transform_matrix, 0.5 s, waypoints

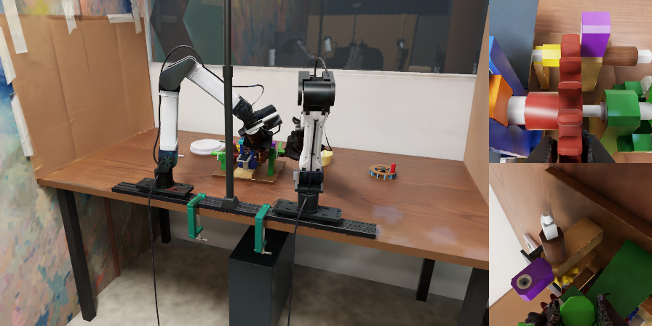R 306 -111 111, 61 56 -56, -68 0 -74, 17. L 273 -18 132, 78 3 -63, 5 -100 0, 18. Camera -982 -405 575, 88 32 -36, 34 -94 0
right matrix: 0.415 -0.676 0.608 0.306 -0.828 -0.004 0.561 -0.111 -0.377 -0.737 -0.562 0.111; gripper: 0.017
left matrix: 0.626 0.046 0.779 0.273 0.031 -0.999 0.035 -0.018 0.779 0.002 -0.627 0.132; gripper: 0.018

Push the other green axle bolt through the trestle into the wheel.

right matrix: 0.440 -0.681 0.586 0.302 -0.808 -0.015 0.589 -0.096 -0.393 -0.732 -0.557 0.112; gripper: 0.000
left gripper: 0.017
